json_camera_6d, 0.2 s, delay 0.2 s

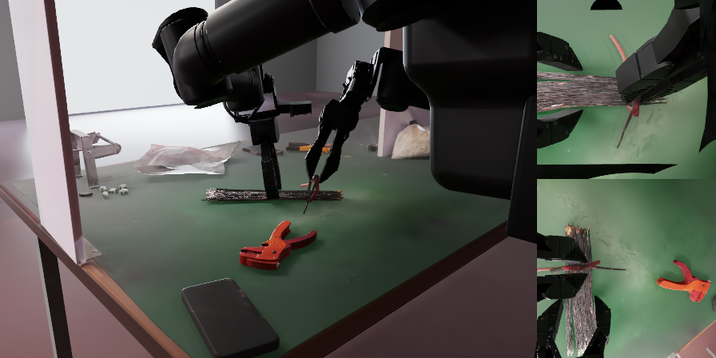R 109 -6 1025, -36 93 -5, -93 -36 -1, 17. L 14 30 1048, 15 95 27, -10 28 -95, 63. Camera 340, -1 -96 -28
{"right": {"position": [0.109, -0.006, 1.025], "rotation": [0.030, -0.042, -0.999, -0.932, -0.363, -0.013], "gripper": 0.017}, "left": {"position": [0.014, 0.030, 1.048], "rotation": [0.984, -0.116, -0.134, -0.097, 0.283, -0.954], "gripper": 0.063}}

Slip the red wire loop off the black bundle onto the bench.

{"right": {"position": [0.110, -0.005, 1.026], "rotation": [0.026, -0.042, -0.999, -0.932, -0.362, -0.009], "gripper": 0.000}, "left": {"position": [0.014, 0.031, 1.047], "rotation": [0.984, -0.115, -0.136, -0.099, 0.282, -0.954], "gripper": 0.043}}
